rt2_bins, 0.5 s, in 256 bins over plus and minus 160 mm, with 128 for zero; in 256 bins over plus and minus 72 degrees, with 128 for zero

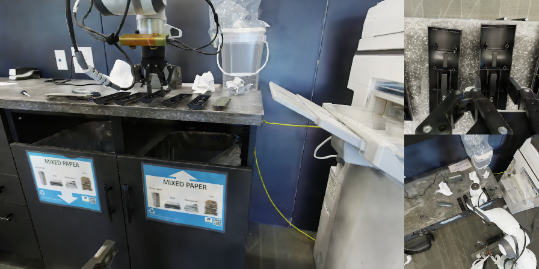R 738 40 28, 1 1 -100, -1 100 1, 43. Camera 26 -262 149, 92 19 -33, 20 -98 1

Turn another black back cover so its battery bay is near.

0 128 128 130 128 128 215 245
